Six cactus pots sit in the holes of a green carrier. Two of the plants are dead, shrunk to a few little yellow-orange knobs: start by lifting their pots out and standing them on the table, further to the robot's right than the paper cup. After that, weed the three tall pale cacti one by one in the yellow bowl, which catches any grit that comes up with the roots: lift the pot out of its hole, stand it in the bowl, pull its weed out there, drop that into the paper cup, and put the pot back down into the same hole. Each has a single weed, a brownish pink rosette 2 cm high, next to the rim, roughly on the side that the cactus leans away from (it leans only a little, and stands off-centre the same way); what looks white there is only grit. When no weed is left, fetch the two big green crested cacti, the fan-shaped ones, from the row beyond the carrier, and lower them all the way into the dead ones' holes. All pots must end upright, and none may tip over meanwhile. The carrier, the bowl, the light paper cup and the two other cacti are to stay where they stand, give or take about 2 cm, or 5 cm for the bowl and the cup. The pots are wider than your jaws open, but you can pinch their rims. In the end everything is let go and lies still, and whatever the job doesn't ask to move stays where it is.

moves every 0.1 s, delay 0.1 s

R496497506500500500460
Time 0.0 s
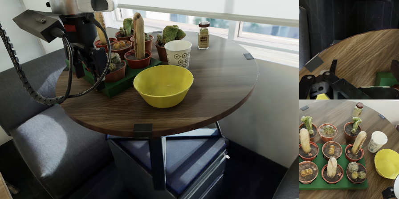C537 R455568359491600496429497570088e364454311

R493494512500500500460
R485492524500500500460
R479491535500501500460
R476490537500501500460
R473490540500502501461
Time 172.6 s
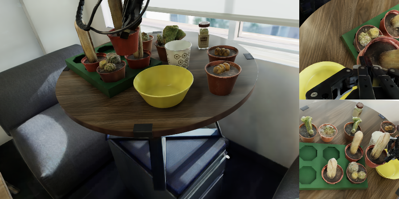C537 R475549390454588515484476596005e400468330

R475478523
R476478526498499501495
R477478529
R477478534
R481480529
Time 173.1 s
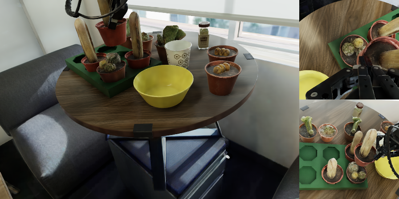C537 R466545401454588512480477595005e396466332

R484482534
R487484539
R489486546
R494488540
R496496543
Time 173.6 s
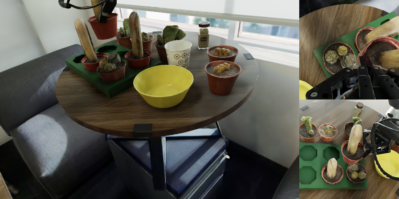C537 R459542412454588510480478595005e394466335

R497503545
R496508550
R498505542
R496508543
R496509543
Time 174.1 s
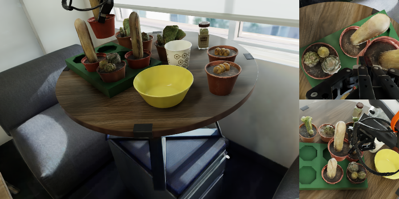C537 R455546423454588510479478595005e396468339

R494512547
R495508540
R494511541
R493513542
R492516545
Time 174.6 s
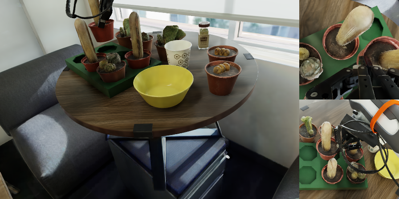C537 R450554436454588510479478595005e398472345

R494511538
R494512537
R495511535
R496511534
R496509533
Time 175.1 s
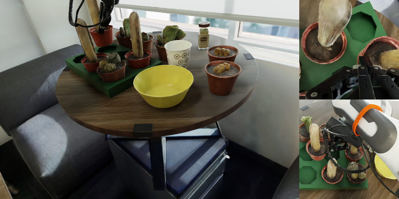C537 R446562446454588510479478595005e399476350

R497507530
R499505526
R500503522
R501501520
R501500518
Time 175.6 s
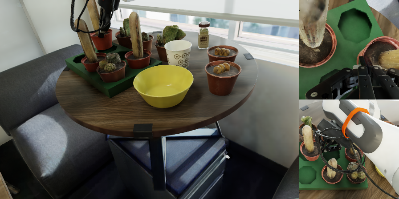C537 R443567452454588510479478595005e400479353

R501500518
R501500518
R501500518
R502498516
R502495515
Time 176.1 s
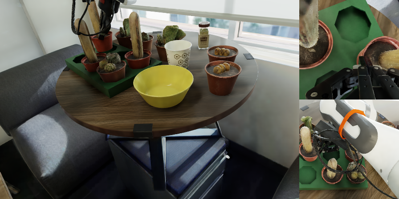C537 R442570453454588511480478595005e401480355

R503493514
R503492513
R503493513
R503493512
R502494511
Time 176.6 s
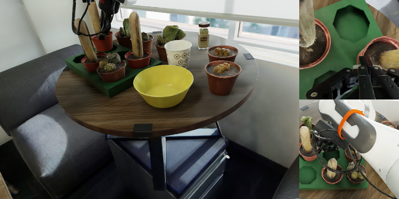C537 R442570455454588511481478596005e401481355

R502495507
R502496503
R502497499
R501498498
R500499498
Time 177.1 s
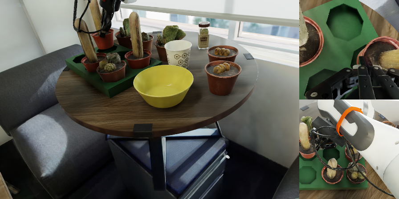C537 R443569458454588512482477596005e402482357

hold
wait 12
R500507499500499499495
R501513500
R501519500
R503522502
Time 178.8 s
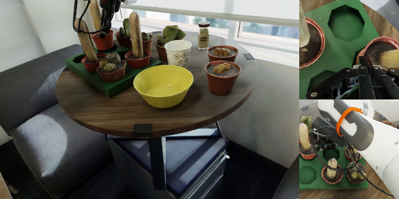C537 R443569457453588511482478596005e402483357

R504522503
R504520503
R504516503
R503513503
R503512503
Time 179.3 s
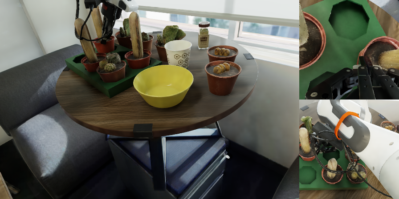C537 R443576457453587511483479596005e403484358

R502513503
R502513503
R502511502
R502509502
R502507502
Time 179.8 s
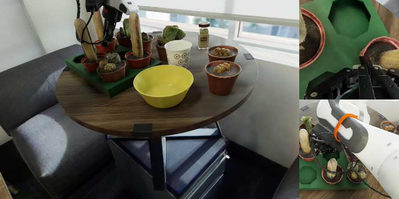C537 R443578457453588511483478596005e403485358

R502506502
R502505502
R502505502
R501505502
R501505501
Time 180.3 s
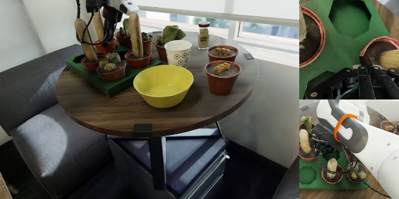C537 R443579457453588511482478596005e403485358

R501505501
R501504501
R501504501
R501504501
R501504500
R501504500
R500501500500500500514
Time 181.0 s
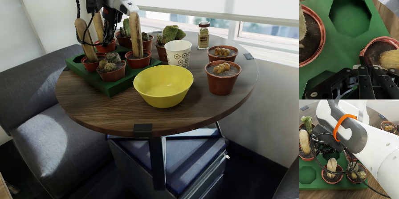C537 R443579457454588512481477596005e403485358

R500499500500500500514
R499499500500500500514
R499497498499500500505
R505485496
R511473494
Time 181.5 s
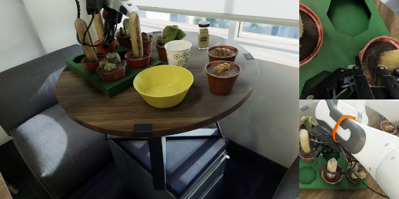C537 R443580458454588512481477595019e403485359

R519455490498496499500
R523440486496492499500
R519438482494485497500
R514443480492480496500
R504457476491477494500
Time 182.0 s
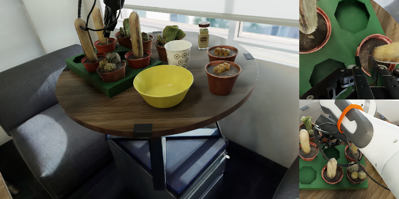C537 R448566455456590506473480594019e403485359

R497470474491475493500
R497485469491475493500
R499494463491475493500
R511499462492475492500
R520501462492475492500
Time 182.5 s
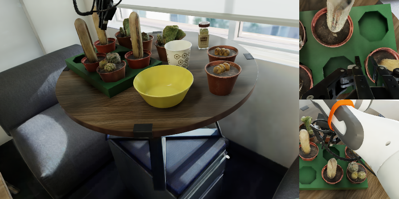C537 R448559448467593487444492582019e401485361

R529499470493475491500
R533497478493475491500
R536494489494475490500
R538492498495475490500
R540491505496475490500
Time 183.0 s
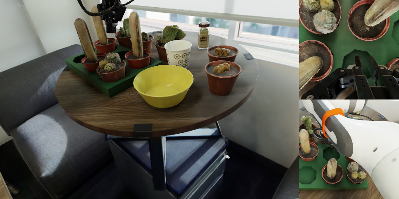C537 R457561441483595474422503563019e399486362

R542491509497475490500
R543491512498476490500
R544492513499476489500
R544492513500476489500
R543492513500476489500
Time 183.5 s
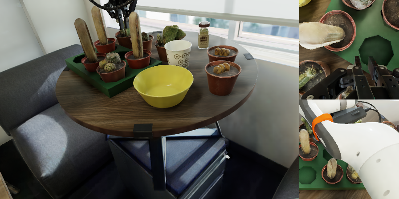C537 R471560446508595470407517531019e399491367

R541493510500478490500
R537495508500482492500
R531497504500485494500
R525497501500489495500
R521500498499493497500
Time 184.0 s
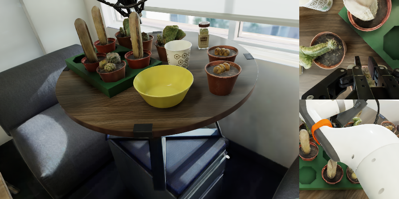C537 R482560452524594476404527508019e399492368

R517501495499496498500
R516502493499497498500
R516502493
R515502493
R515502493499499499500
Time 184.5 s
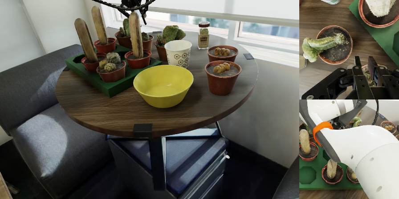C537 R487562454529593479405530501019e400493368

R515502493
R513500493
R511498493
R510495493
R509494493
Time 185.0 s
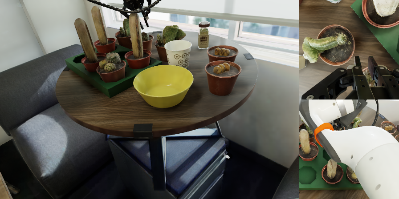C537 R488564454530593479405530499019e401494369

R509494493
R507495494
R504496496
R500498498
R497500500
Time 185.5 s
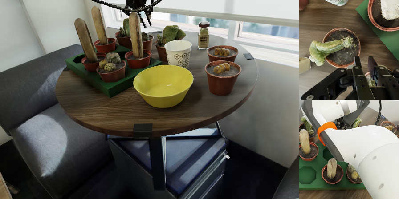C537 R491563452531593479405531500019e402494368

R497501500
R497501500
hold
hold
hold
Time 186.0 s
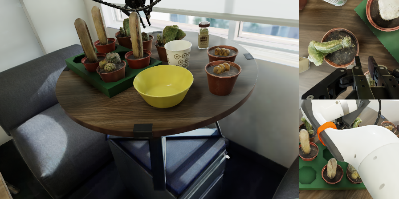C537 R491563452530593478405531499019e402495368

hold
R504507499
R507514498
R510523496
R511529496
R510524498
R509523498
R507519498
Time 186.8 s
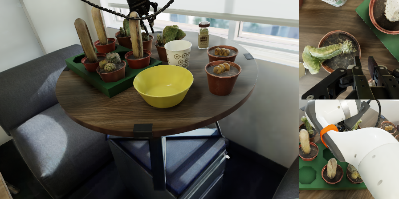C537 R493570450529593477404530500019e404498368

R506517497
R505514497
R504512497
R504510497
R504510497
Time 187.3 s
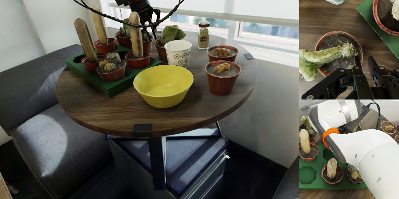C537 R495576449529593477404529499019e405499368

R504510497
R504510497
R504509498
R503507498
R502504498
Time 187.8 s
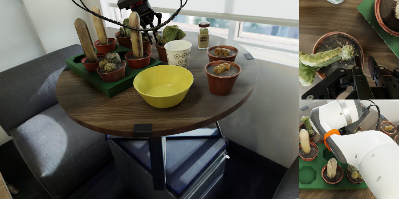C537 R496579449528593477404529499019e406500368

R502502498
R502501498
R502501498
R501501498
R499499497501501499481
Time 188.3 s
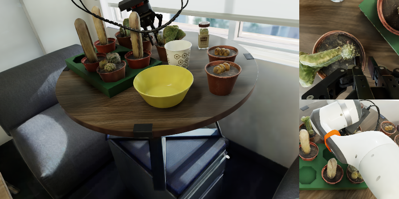C537 R497580449529593478405530499019e406500368

R498497498501501499481
R497496498500500500484
R496496499500500500493
R497496500500500500495
R499496501501500500495
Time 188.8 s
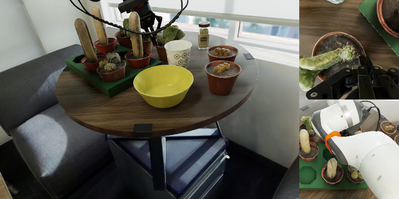C537 R497581448530593478405530500005e406499368

R500496502501500500495
R500498502
hold
hold
hold
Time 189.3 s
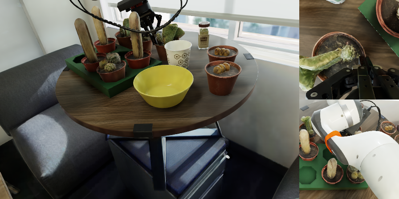C537 R496579448530593479405531500005e405498367

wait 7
R501494500
R501488501
R499478501
R497468501
R488459500
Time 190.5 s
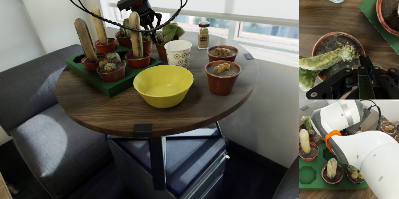C537 R497578449530593480405531500005e405497367

R479454499
R465453501
R454454502497499501495
R447464501497499501495
R445473499
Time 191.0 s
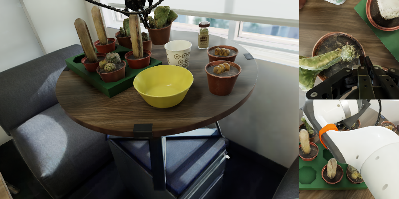C537 R489562452531593481405532500005e400490366

R445481497
R460489493
R460495490
R458500488
R452503488
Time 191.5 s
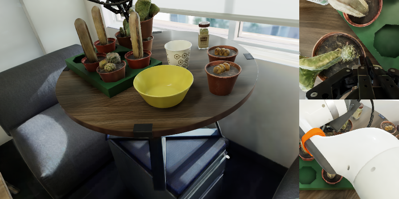C537 R474556454531593480405532499005e393482364

R461501491
R462505488
R466508486
R468511484
R471511485
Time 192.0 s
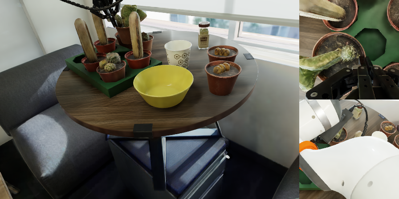C537 R460559452530593479405531500005e387476360

R476507487
R481505489
R485504491
R488504493
R490503495
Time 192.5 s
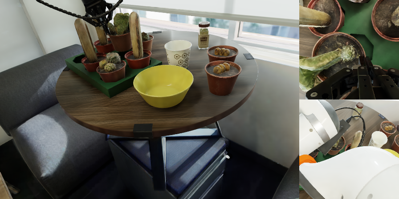C537 R453564448529593478405530500005e384472357

R491503496
R492502496
R492502497
R493499497
R495497499
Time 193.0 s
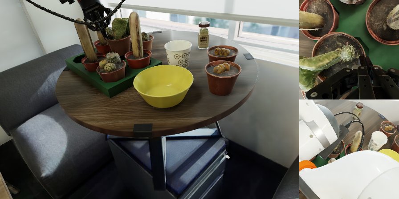C537 R450568446529593478404530500005e384471356

R496495500
R497493500
R498493500
R498493500
R498494500
